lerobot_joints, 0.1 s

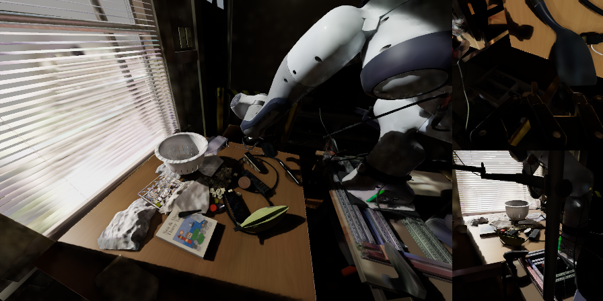R joints 42 50 -59 -124 9 123 67, 380 -245 146, -57 -41 -72, 81 -13 -57, 36. Camera 459 493 601, 20 -75 -63, -97 -26 1
{"j1.pos": 42.3, "j2.pos": 50.3, "j3.pos": -58.8, "j4.pos": -123.8, "j5.pos": 8.9, "j6.pos": 122.8, "j7.pos": 67.3, "grip.pos": 41}

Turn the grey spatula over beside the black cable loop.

{"done": true}
